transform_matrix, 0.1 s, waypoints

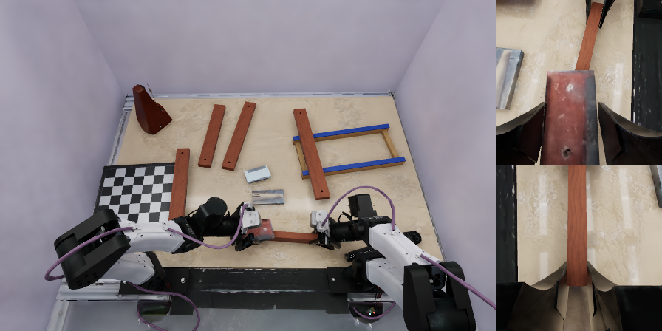R 123 -172 27, 9 83 -54, 100 -9 2, 20. L 138 1 68, 14 -88 -44, -99 -15 -2, 62. Camera -159 -1 963, 51 2 -86, 0 -100 -3
right matrix: 0.034 0.996 0.085 0.123 0.544 -0.090 0.834 -0.172 0.839 0.018 -0.544 0.027; gripper: 0.020
left matrix: 0.047 -0.988 0.144 0.138 -0.442 -0.150 -0.884 0.001 0.896 -0.022 -0.444 0.068; gripper: 0.062

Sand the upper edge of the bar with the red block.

right matrix: 0.037 0.996 0.082 0.123 0.550 -0.089 0.830 -0.171 0.834 0.014 -0.551 0.027; gripper: 0.000
left matrix: 0.048 -0.993 0.106 0.134 -0.472 -0.116 -0.874 -0.057 0.880 -0.009 -0.474 0.057; gripper: 0.022
